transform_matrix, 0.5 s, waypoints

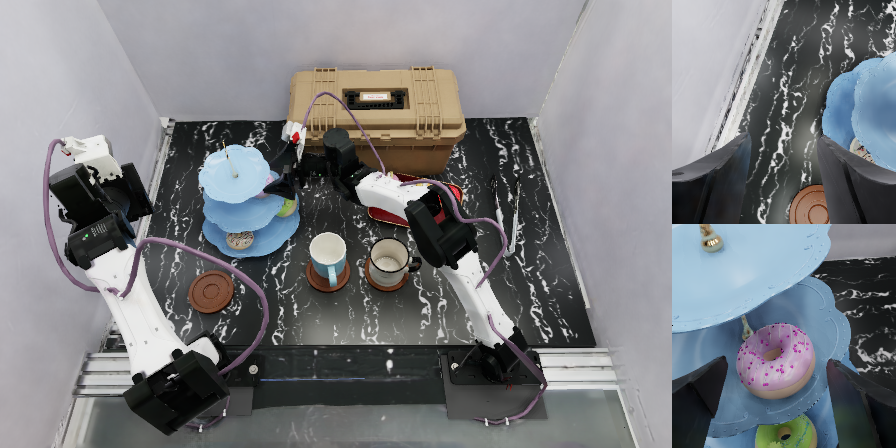R 425 194 157, 7 100 -5, 100 -7 -2, 74. L 277 443 286, 84 27 -48, 31 -95 1, 49. Camera -184 20 947, 51 2 -86, -1 -100 -3
right matrix: 0.021 0.997 0.070 0.425 0.051 -0.071 0.996 0.194 0.999 -0.017 -0.052 0.157; gripper: 0.074
left matrix: 0.453 0.306 0.837 0.277 0.151 -0.952 0.266 0.443 0.879 0.006 -0.478 0.286; gripper: 0.049

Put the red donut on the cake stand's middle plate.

right matrix: 0.031 0.994 0.108 0.421 0.072 -0.110 0.991 0.122 0.997 -0.023 -0.075 0.192; gripper: 0.075
left matrix: 0.452 0.305 0.838 0.277 0.151 -0.952 0.265 0.443 0.879 0.007 -0.477 0.286; gripper: 0.050
